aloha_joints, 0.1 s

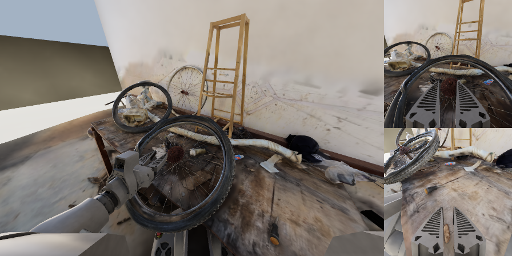R joints -164 8 51 -132 29 7 54, -72 -404 64, 71 21 -67, 25 -97 -4, 32. L joints 133 8 -14 -169 -14 31 -11, 251 175 222, 93 -26 -26, -27 -96 1, 50. Base. Camera -117 26 578, 86 0 -50, 0 -100 0
[2.321, 0.148, -0.243, -2.952, -0.251, 0.543, -0.187, 0.42, -2.869, 0.147, 0.896, -2.308, 0.499, 0.116, 0.946, 0.26, 0.000, 0.000, 0.000]

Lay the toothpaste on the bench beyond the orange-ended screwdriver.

[2.321, 0.148, -0.243, -2.952, -0.251, 0.543, -0.187, 0.42, -2.823, 0.125, 0.941, -2.370, 0.493, 0.013, 0.960, 0.27, 0.000, 0.000, 0.000]
